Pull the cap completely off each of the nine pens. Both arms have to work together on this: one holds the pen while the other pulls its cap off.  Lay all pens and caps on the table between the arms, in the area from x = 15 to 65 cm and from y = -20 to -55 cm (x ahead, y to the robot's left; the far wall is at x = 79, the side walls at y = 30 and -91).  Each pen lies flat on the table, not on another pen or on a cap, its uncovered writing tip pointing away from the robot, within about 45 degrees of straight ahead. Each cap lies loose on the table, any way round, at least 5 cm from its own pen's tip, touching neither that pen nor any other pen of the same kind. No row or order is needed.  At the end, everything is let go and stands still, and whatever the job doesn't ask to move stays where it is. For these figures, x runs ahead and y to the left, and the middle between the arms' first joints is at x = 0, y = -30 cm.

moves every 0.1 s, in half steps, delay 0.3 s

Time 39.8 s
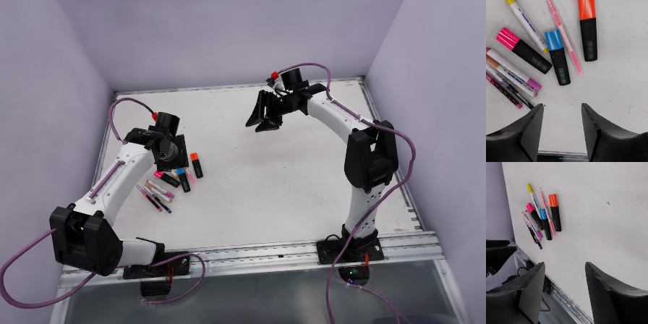C560 R510680381423561518563577512047 L449688347492593536597499524043

R501520504 L521528546498486501500
R501518504 L520526540502488501500
R499516502 L518520536504490501500
R498508501 L517524539503490503500
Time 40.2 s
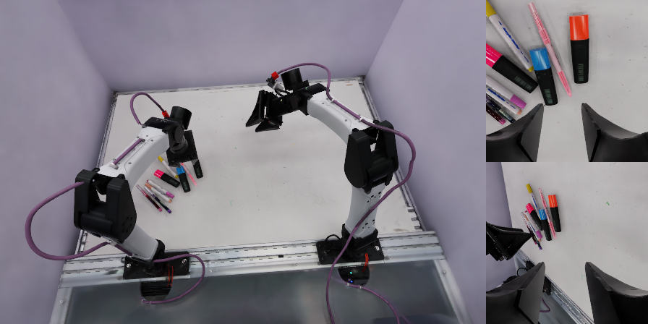C560 R510680381423561518563576512047 L453697356491596528595500531043

R496504499 L513518532503492503500
R498502499 L511516524505494503500
R496500499 L509512518507496502500
R497500497 L509512518507496502500
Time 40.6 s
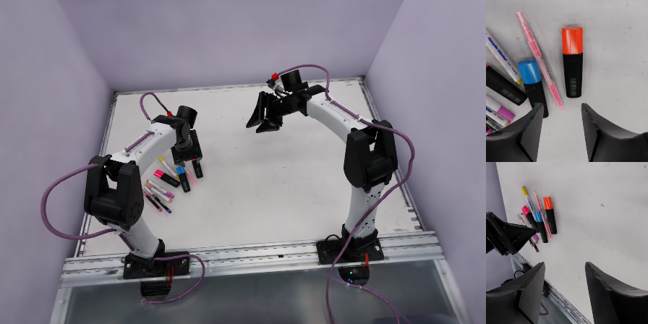C560 R510682381424562519565575511047 L455703360490596525594501534043

R497500497 L508518512503496503500
R497500497 L506522507
R497500497 L505520505
R497500497 L505520503
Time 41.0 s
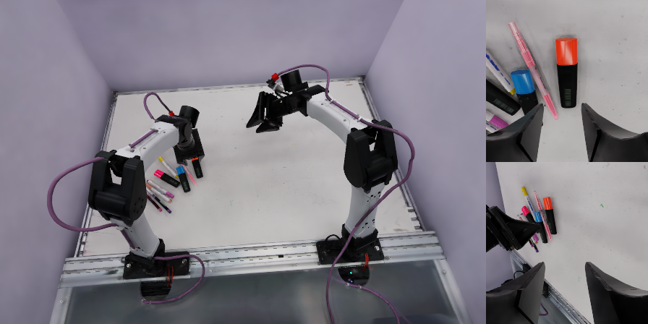C560 R510682381424562519565575511047 L456705363490596527594500535043

R498500499 L504520501
R496500499 L501518498
R498498499 L500514494
L499512490500498506500
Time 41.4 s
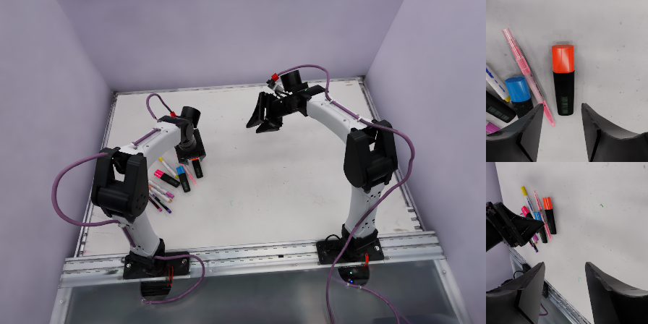C560 R510682381424562519565575511047 L457708365491596527593499535043

L499512488500498506500
L499512488498498507500
L499508488498498507500
L499506490500498506500
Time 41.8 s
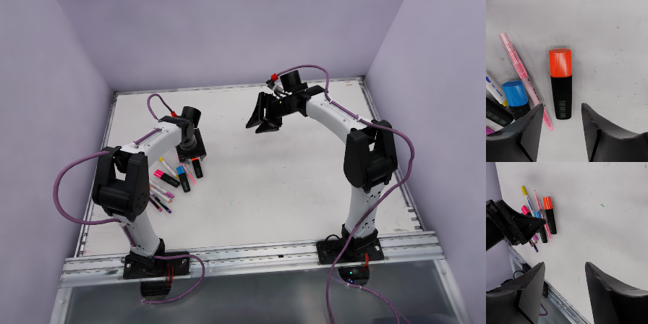C560 R510682381424562519565575512047 L457708366491596528593499535043

L499506490499498504500
L499506490499498504500
L499508490497498505500
L497508490497498505500
L497506488497498505500
L499506488497498505500
L499506488497498505500
L497506490497498505500
L497508488497498505500
L499506490497498505500
L499508488497498505500
L499508488497498505500
L497506488497498505500
L497506488497498505500
L497508490497498505500
L499506490497498505500
L499508488497498505500
L497506488497498505500
L501514483497496505500
L506520476497494505500
L504538478497494505500
L503546481500496506500
L499546490502496506500
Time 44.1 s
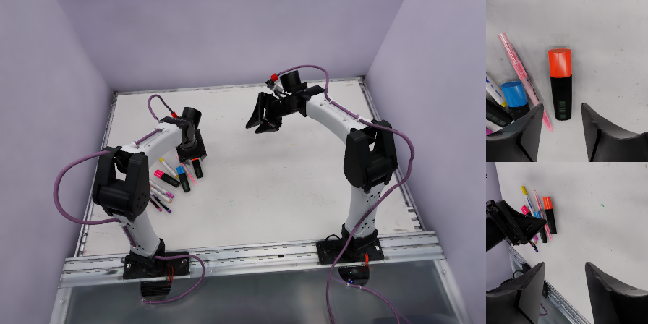C560 R510682381424562519565575512047 L457709365491595528593499535043

L498542494502496506500
L499536496502496506500
L501524496502496506500
L498522494502496506500
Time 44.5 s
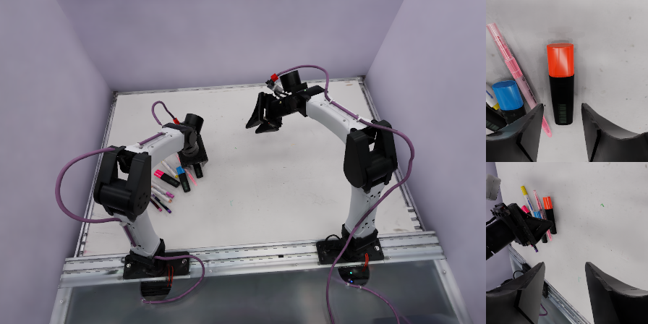C560 R510682381424562519565575512047 L458715363490596527593499536043

L498524492500498506500
L497524490500498506500
L497528488497498505500
L497528488497498505500
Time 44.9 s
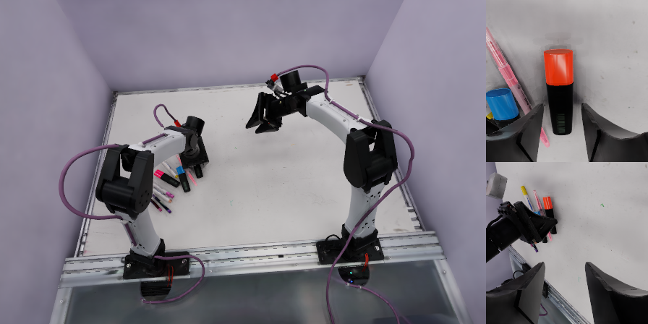C560 R510682381424562519565575512047 L458717364490595528593499536043

L497528490497498505500
L497528490497498505500
L497526490497498505500
L497526490497498505500
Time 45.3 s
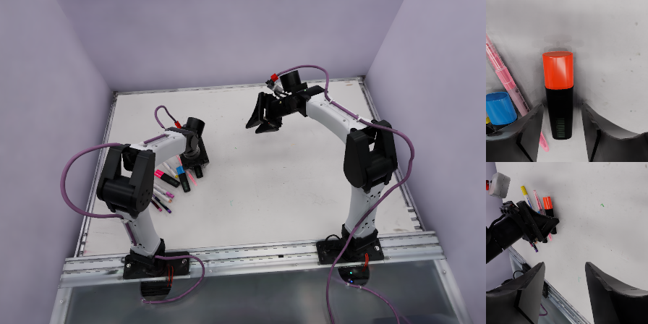C560 R510682381424562519565575512047 L458719364490595528593499536043

L497526490497498505500
L497526490497498505500
L497526490497498505500
L497526488497498505500
L497528488497498505500
L497526490497498505460
L497528488497498505460
L499526488497498505472
L500526485497498503475
L500528485495498504475
L500528485495498504475
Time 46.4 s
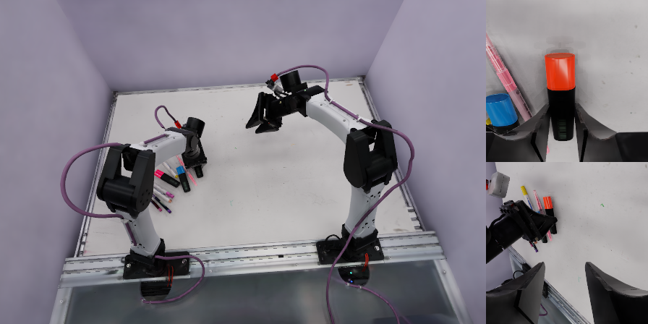C560 R510682381424562519565575512047 L458719364490595529593499536026

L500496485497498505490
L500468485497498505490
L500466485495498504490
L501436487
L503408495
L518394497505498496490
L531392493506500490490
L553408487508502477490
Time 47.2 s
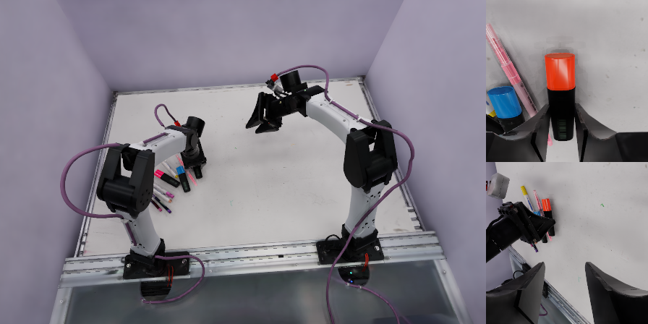C560 R510682381424562519565575512047 L457717363489596525593501536026

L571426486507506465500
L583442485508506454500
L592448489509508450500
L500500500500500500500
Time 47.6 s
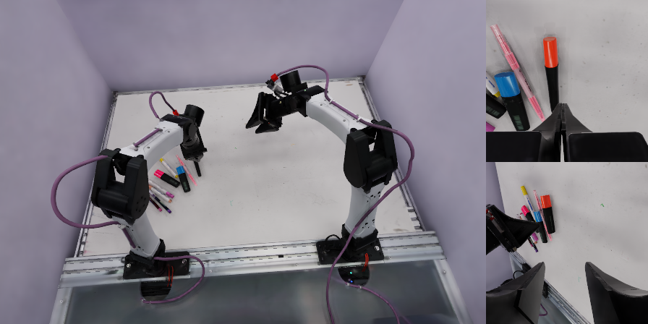C560 R510682381424562519565575512047 L462704365495595529593494536000

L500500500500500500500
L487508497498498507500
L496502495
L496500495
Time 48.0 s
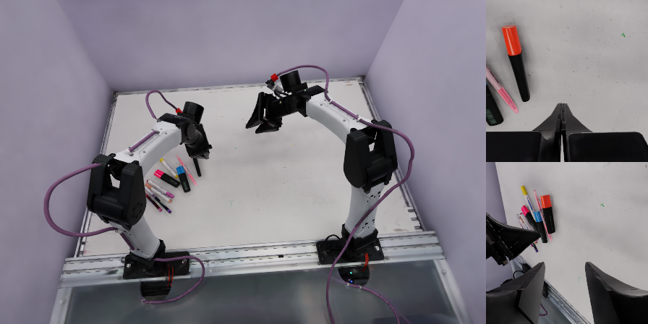C560 R510682381424562519565575512047 L469699365510594532592479533000

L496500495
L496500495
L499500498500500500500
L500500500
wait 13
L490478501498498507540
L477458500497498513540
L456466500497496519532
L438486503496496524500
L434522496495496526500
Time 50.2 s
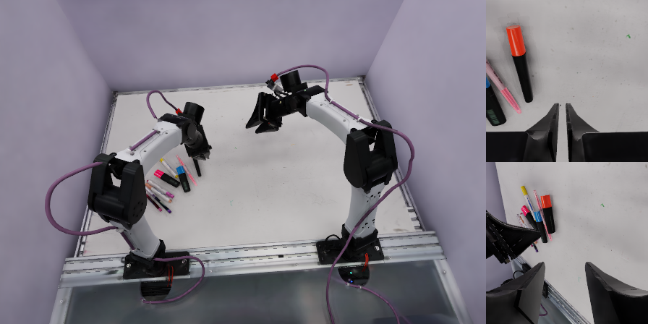C560 R510682381424562519565575512047 L468699364508595531592481533023

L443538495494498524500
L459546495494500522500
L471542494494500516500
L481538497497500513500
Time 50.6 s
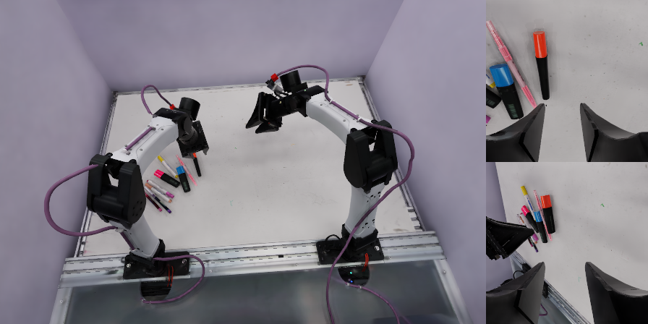C560 R510682381424562519565575512047 L462697365499595530593489536040

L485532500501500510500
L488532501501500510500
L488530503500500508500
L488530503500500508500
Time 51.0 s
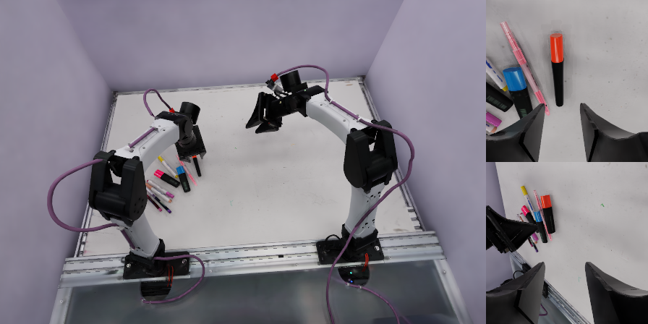C560 R510682381424562519565575512047 L459702364493596528593496536040

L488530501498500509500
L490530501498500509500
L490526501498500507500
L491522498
